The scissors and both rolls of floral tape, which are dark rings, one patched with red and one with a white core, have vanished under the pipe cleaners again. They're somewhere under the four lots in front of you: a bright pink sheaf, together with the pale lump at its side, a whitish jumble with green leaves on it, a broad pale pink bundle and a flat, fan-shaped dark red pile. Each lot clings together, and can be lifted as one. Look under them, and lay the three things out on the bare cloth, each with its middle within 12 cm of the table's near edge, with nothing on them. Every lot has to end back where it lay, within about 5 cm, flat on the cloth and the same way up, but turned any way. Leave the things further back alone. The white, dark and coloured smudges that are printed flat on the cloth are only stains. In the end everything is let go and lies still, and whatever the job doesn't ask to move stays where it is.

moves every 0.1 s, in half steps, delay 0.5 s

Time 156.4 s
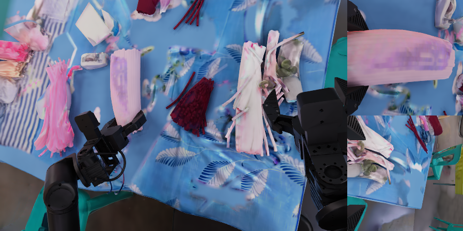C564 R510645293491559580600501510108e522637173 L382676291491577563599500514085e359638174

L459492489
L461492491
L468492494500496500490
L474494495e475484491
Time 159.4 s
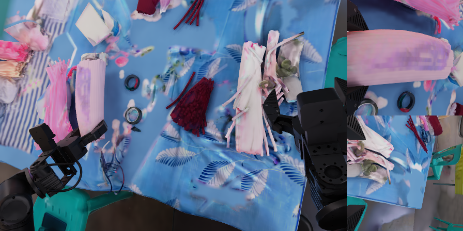C564 R510645293491559580600501510108e522637173 L351669285490576564599500516085e341625163

L498520496
L497520494
L497520494
L499514494498502500524
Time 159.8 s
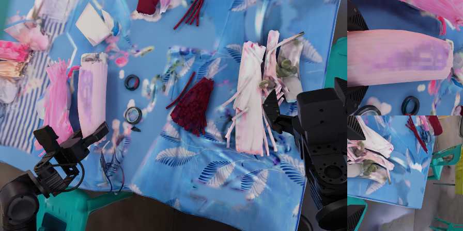C564 R510645293491559580600501510108e522637173 L349674285490576564599500515085e340624161

L501508494498502500524
L500506496498500500522
L500506496498500500511
L500506496
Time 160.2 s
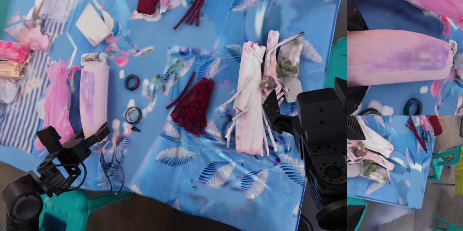C564 R510645293491559580600501510108e522637173 L348677285490576564599500515085e340624161

L502504496
L502504498
L500504498
hold
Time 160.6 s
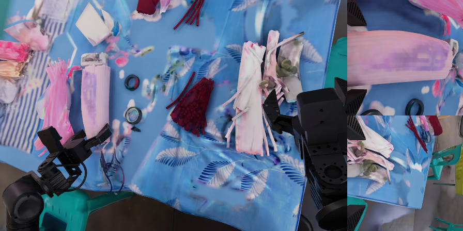C564 R510645293491559580600501510108e522637173 L348677284491576564599500514107e340624161

hold
hold
hold
L500458500
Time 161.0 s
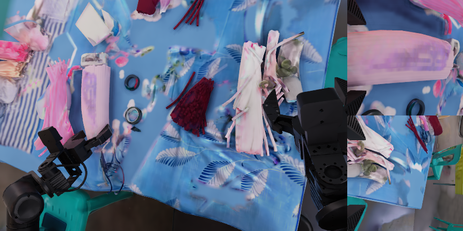C564 R510645293491559580600501510108e522637173 L348678284491576564599500514108e340624161

L502416500
L518404518506502503500
L535424524506504503500
L560458525502510500493
L569480528502514500493
L560494521500512500494
L560498521500510498491
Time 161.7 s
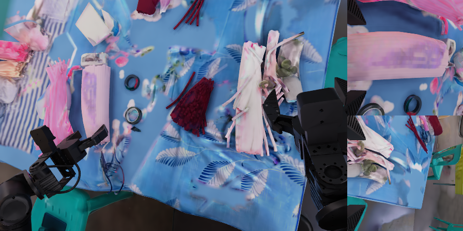C564 R510645293491559580600501510108e522637173 L349672283492578562599499514108e339624162

L566500524502512498494e498502534
L570502522502512500495e498500534
L566508522500514500493
L564512521500514498494
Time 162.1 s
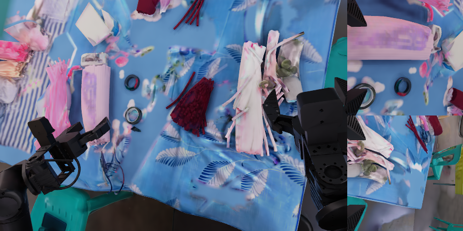C564 R510645293491559580600501510108e522637173 L360662287495577564600501508103e340626171

L546508517500510500495
L529518509
L515526506
L514530502
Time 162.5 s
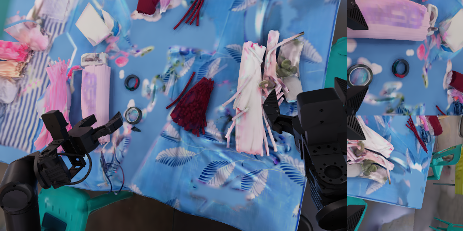C564 R510645293491559580600501510108e522637173 L371663291499577564600501501096e340627176

L512526499
L510520499
L508516501
L508516501
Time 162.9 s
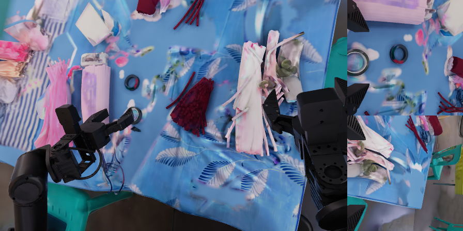C564 R510645293491559580600501510108e522637173 L380665294503577564600501494091e341627181

L508516501
L508516499
L506512499
L506506499
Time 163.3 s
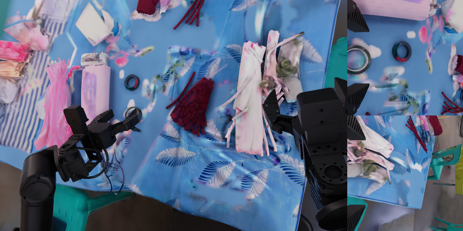C564 R510645293491559580600501510108e522637173 L381671295503577564600501494091e342628180

L504502500
hold
hold
hold
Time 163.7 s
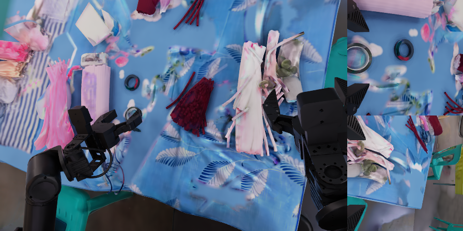C564 R510645293491559580600501510108e522637173 L382673295504577564600501494091e342628180

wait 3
L500510500
L500518500
L498522496
L498520496
L498518498
L498518498
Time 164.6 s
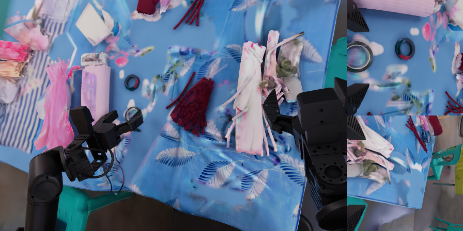C564 R510645293491559580600501510108e522637173 L383674295504577564600500494091e343629180

L496518498
L496514498
L496506498500500500460
L498502498500500500460
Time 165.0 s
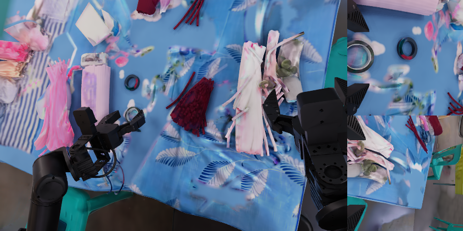C564 R510645293491559580600501510108e522637173 L383677295504576564600500494091e343629179

L496502498500500502460
L498504496498502502460
L501508494498502502460
L501508494498502502460
